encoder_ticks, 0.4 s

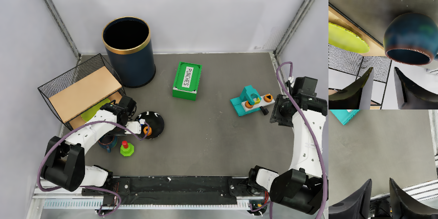R joints -20 65 65 -63 0 0, 222 -384 187, 41 -14 -90, -34 -94 -1, 30. L joints -23 78 47 -54 -25 65, 236 319 93, 23 35 -91, -97 -1 -26, 35. Camera -157 31 965, 48 3 -87, 1 -100 -3
1823,2793,2785,1330,2045,2053,30,1787,2934,2586,1433,1765,2791,35

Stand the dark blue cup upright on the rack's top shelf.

1823,2793,2785,1330,2045,2053,30,1786,2972,2550,1515,1767,2791,36
